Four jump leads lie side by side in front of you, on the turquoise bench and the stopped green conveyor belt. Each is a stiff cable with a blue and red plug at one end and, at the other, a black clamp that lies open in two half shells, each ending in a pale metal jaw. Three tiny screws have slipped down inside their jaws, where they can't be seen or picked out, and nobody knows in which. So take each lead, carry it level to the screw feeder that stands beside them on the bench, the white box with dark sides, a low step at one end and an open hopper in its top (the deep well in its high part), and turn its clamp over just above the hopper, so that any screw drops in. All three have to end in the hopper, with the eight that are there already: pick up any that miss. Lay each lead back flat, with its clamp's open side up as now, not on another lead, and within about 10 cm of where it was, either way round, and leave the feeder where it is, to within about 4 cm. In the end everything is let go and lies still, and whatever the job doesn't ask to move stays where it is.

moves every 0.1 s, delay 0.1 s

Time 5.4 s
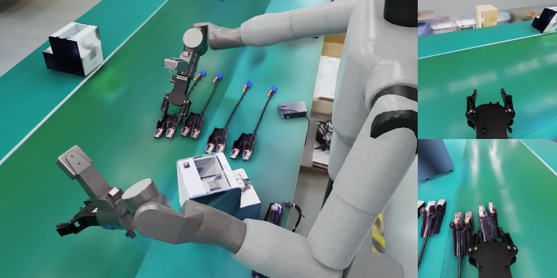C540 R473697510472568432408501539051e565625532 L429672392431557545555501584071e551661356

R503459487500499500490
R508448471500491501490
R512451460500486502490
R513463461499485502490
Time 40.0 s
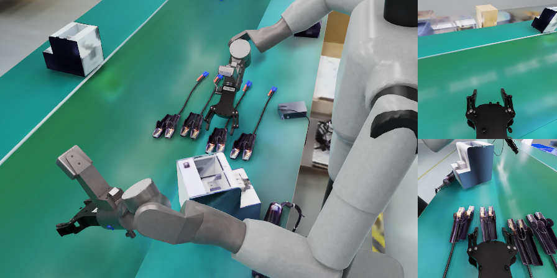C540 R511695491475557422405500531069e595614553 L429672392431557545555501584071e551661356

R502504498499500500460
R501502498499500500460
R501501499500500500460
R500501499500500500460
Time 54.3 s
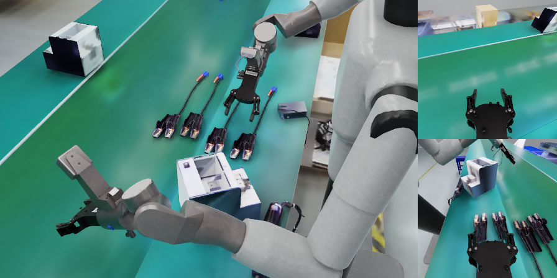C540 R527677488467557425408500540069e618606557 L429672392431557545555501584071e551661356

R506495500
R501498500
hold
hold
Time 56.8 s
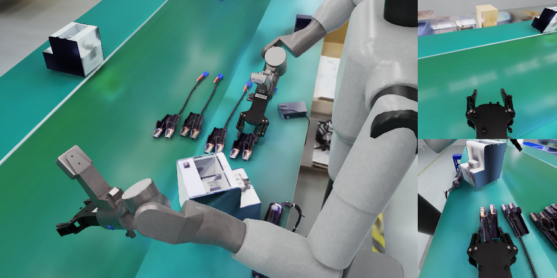C540 R532696484465557426410501543047e617610556 L429672392431557545555501584071e551661356

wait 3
R499489498
R497478497
R487461491500496501490
R479452486500492501490
R467452480500487502490
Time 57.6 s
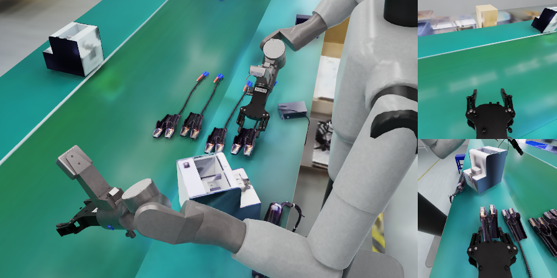C540 R530684481471558424408503538047e614609556 L429672392431557545555501584071e551661356

R461458476500483503490
R458462475499482503490
R458465476499482502490
R458464476500482502490
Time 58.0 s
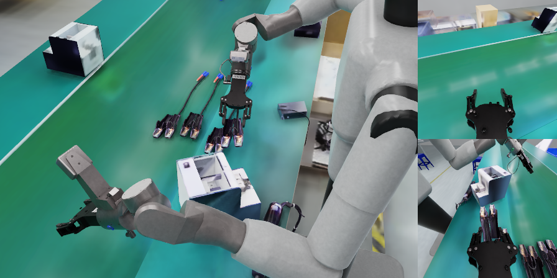C540 R517671471491557418401503513047e596613553 L429672392431557545555501584071e551661356

R458461475500482502490e435505476
R460457476500487502490e443497476
R461455476499492502490
R473465484499496502490
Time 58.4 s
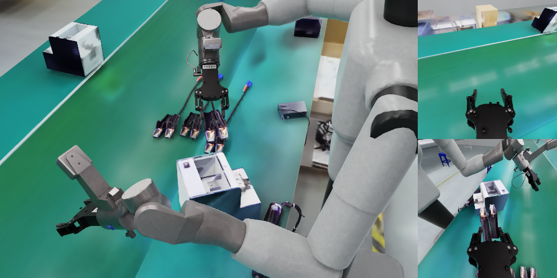C540 R503656462507557418400502493047e576614546 L429672392431557545555501584071e551661356

R483477490
R493490496e494489499
R497494498e497491500
R499498501
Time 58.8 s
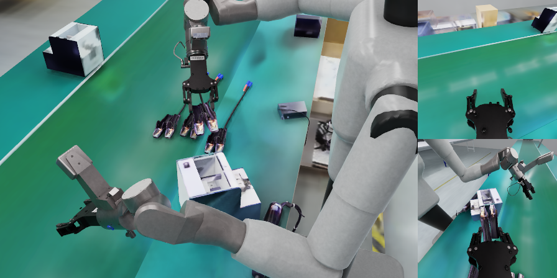C540 R499651460508557418400501491047e569611543 L429672392431557545555501584071e551661356

R498498501
R498498500
R499498500
R499498500
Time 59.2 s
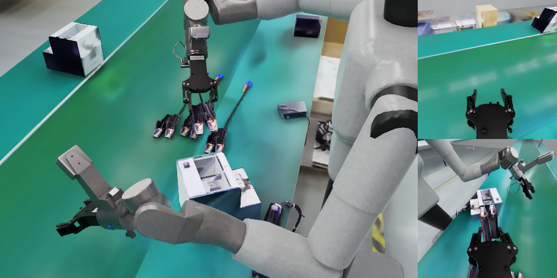C540 R499651460507557418400501492047e569610543 L429672392431557545555501584071e551661356

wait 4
R500499490500500504490
R500498481500500508490
R503499471499499514490
R502500467498500517490
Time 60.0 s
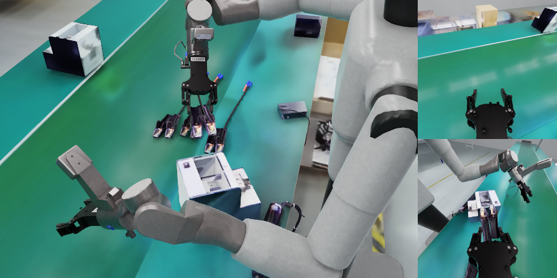C540 R497650453500557418401488493047e570611543 L429672392431557545555501584071e551661356

R505500476499499511490
R505500479499499512490
R501499475499500518490
R505500473499499519490
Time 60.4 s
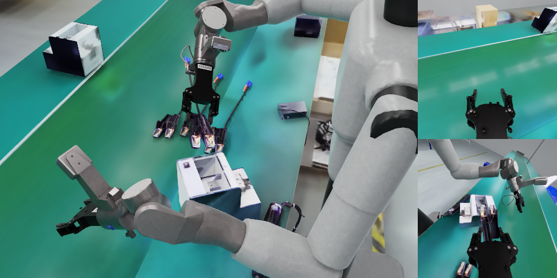C540 R497649442487554417406466493047e572613544 L429672392431557545555501584071e551661356

R505500477499499519490
R505500486500499519490
R506500491502499518490
R504499496504499518490
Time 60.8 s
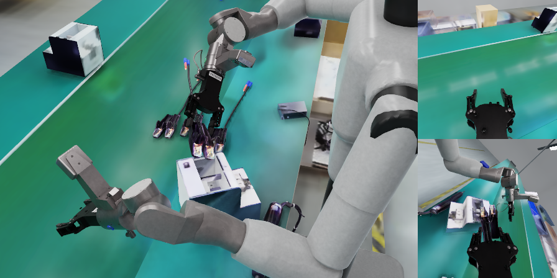C540 R498648435472549417420441492047e575615545 L429672392431557545555501584071e551661356

R505497498505498518490
R504496499506498518490
R504496499507498518490
R504495498508497518490
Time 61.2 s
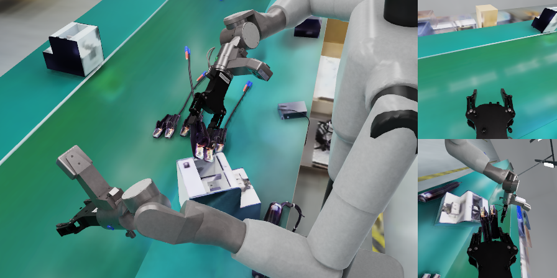C540 R499646435462547421439422484047e578614547 L429672392431557545555501584071e551661356

R503494499509497518490
R503494498509496517490
R503494498509496516490e502501501
R502494498509495517490e502502500
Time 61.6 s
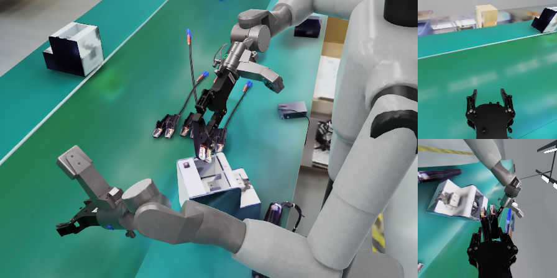C540 R499644434454547425462413469047e579613548 L429672392431557545555501584071e551661356

R503494497509494517490
R503494497509493516490
R503495497509493516490
R501495498508493516490
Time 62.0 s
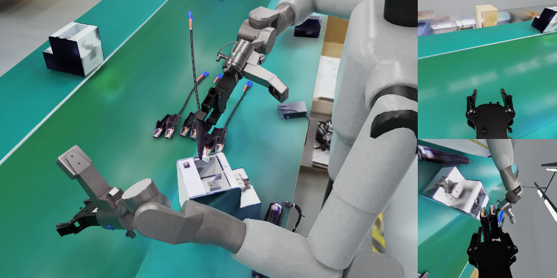C540 R499641433449545426487412455047e579612548 L429672392431557545555501584071e551661356

R503497497508492516490
R502497498507491516490
R503498498506490516490
R500499501505490516490
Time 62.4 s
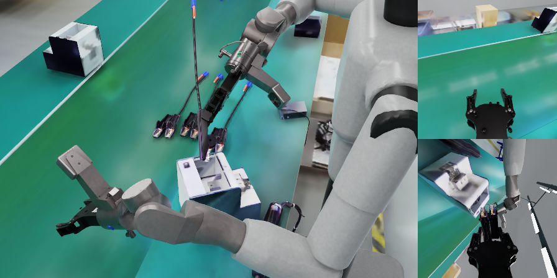C540 R500639431449540424515417447047e579611549 L429672392431557545555501584071e551661356

R500501501504490516490
R500502502502490515490e506508501
R501504502500489515490e506510500
R499504503498489515490
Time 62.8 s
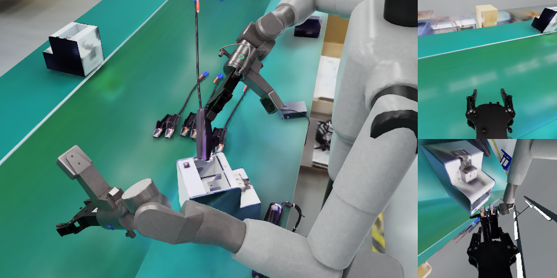C540 R501638431454530416544426449047e581612549 L429672392431557545555501584071e551661356

R499506504499489515490
R499507504499489515490
R499506502499489515490
R500505501499489515490
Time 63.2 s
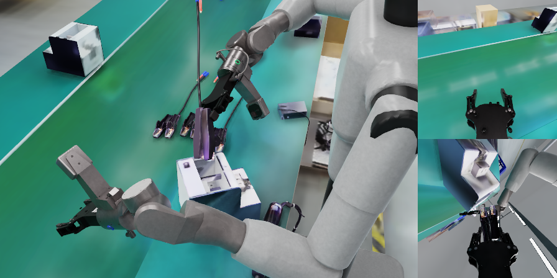C540 R501639432463518409568438460047e580614548 L429672392431557545555501584071e551661356

R500505501499489515490
R499505501499489515490
R499505501499489515490
R499504500499489515490
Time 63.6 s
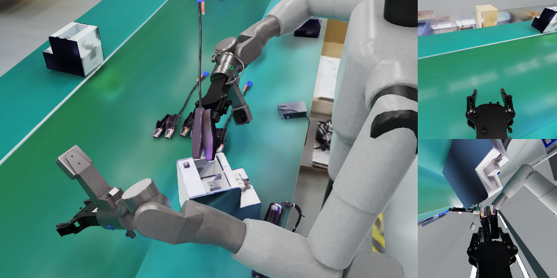C540 R501640432476510403586456474047e577616546 L429672392431557545555501584071e551661356

R499505500499489515490
R499504500499488516490
R499504501499488516490
R498503500499494509490
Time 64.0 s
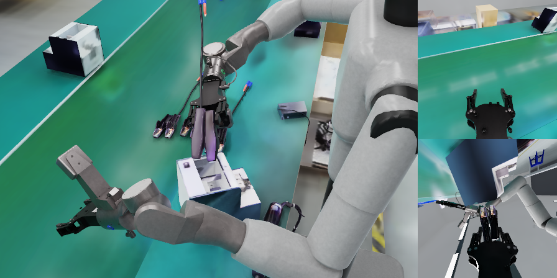C540 R501641432492504400597477491047e572617542 L429672392431557545555501584071e551661356

R498502500
hold
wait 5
R500501500499503494490
R500502501497507489490
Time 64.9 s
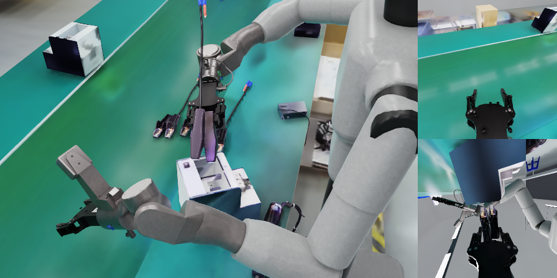C540 R500641432491503400597476490047e571618541 L429672392431557545555501584071e551661356

R502502502495509486490
R502502502495510484490
R502501503495509483490
R503501504495509483490
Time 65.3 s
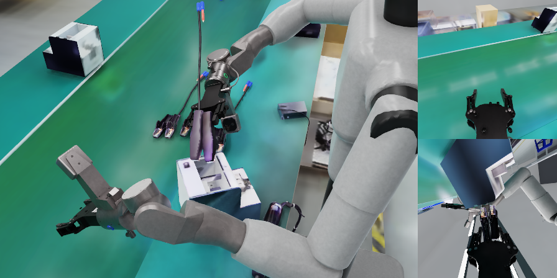C540 R500642433477500403586454480047e577620544 L429672392431557545555501584071e551661356

R503501506495509483490
R505501507495509482490
R505501509495508482490
R506500510495507482490
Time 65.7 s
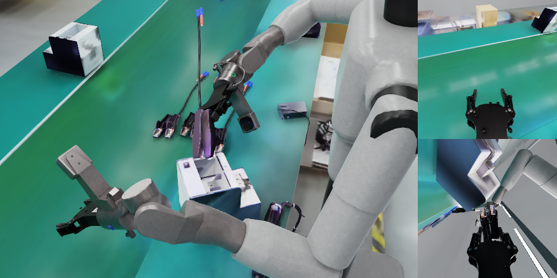C540 R501642436465500406568432474047e584620548 L429672392431557545555501584071e551661356

R506500512496507483490
R507500514496507483490
R507500515496507482490
R508500516496507481490
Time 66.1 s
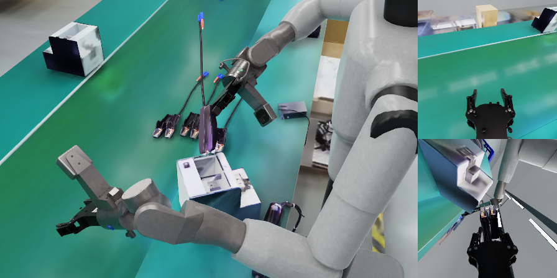C540 R504643441455505411545415473047e591618551 L429672392431557545555501584071e551661356

R508500517496506482490e523496507
R509501518496505482490e523495506
R508502519495505481490
R509503519496505482490
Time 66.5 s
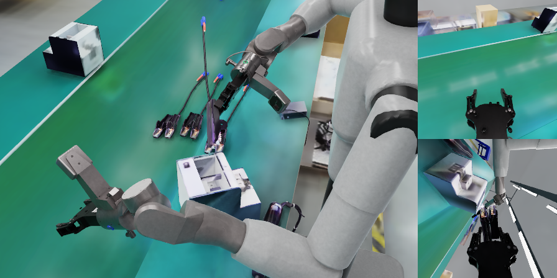C540 R507644448451513414517404476047e600615554 L429672392431557545555501584071e551661356

R508504520497505482490
R509503520496504481490
R508503521496504482490
R508504522497505482490
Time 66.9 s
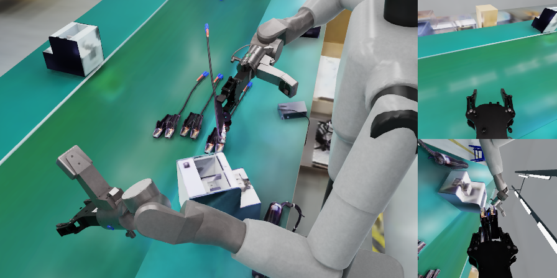C540 R511646456450522416488402482047e607611556 L429672392431557545555501584071e551661356

R509505521497506482490
R510506520497506482490
R512508520497507482490
R512509520496508483490
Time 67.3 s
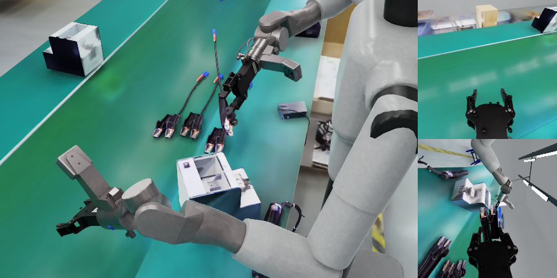C540 R515649464450532419460409489047e614606557 L429672392431557545555501584071e551661356

R512511519496508483490
R512513519496509483490
R512513517496510483490
R513514516495510483490
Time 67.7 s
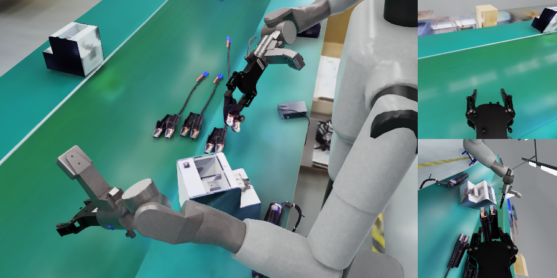C540 R520654471449540424438422501047e621602557 L429672392431557545555501584071e551661356

R513515515495509483490
R513517515495510483490
R512517514495510484490
R513519513495509483490
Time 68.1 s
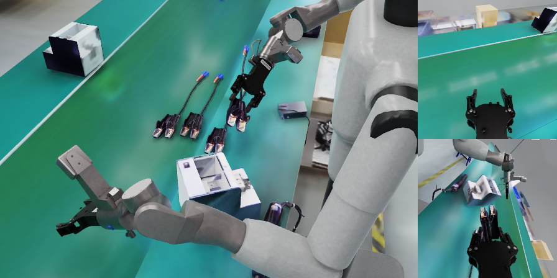C540 R525660477449546428422440517047e626599556 L429672392431557545555501584071e551661356

R512520512494509483490
R510520512495509483490
R509523511495509482490
R508523509494508483490
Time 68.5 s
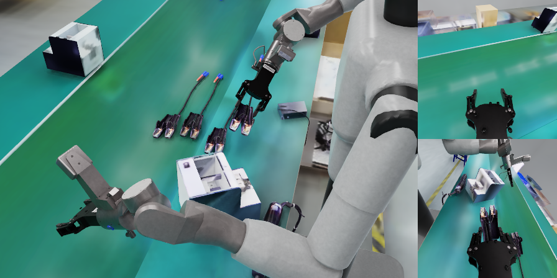C540 R530669481452553430413463532047e628599556 L429672392431557545555501584071e551661356

R507526507493507482490
R506527506492506482490
R504529504492504482490
R502531503492502483490
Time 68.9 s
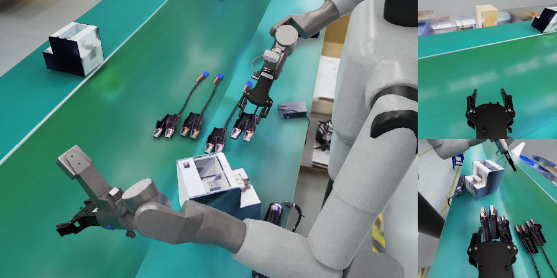C540 R533679484461557428410491542047e624601556 L429672392431557545555501584071e551661356

R499519501495501490490
R499517501499501497490
R499517499
R501519499e496513498
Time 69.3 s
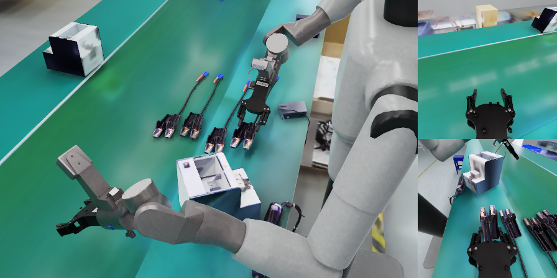C540 R532687484465557426410500543047e620606556 L429672392431557545555501584071e551661356

R500515499e497512498
R500512499
R500510500
R499508500
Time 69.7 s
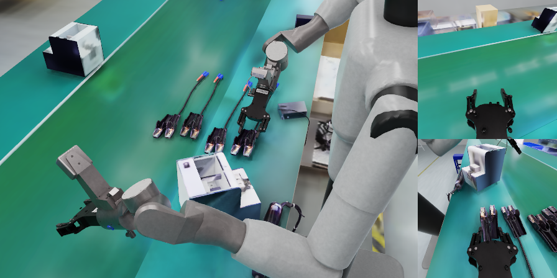C540 R532692484465557426410500543047e618609556 L429672392431557545555501584071e551661356

R499508500
R499507500
R499506500
R499504499500500500516
